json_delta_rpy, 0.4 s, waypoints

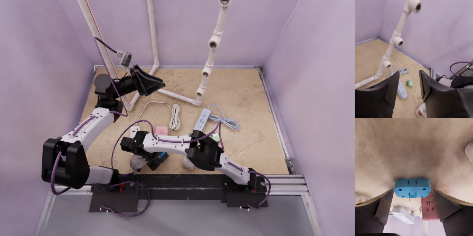R 163 94 14, 13 -13 -98, 73 69 1, 84. L 332 74 347, 35 -92 18, -84 -22 49, 43. Camera -108 10 855, 48 0 -88, 0 -100 0

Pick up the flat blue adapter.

{"right": {"position": {"x": -1.4, "y": -0.6, "z": 0.1}, "rotation": {"roll": -0.3, "pitch": 0.4, "yaw": 0.0}, "grip": 0.35}, "left": {"position": {"x": 0.0, "y": 0.0, "z": -0.1}, "grip": 0.50}}
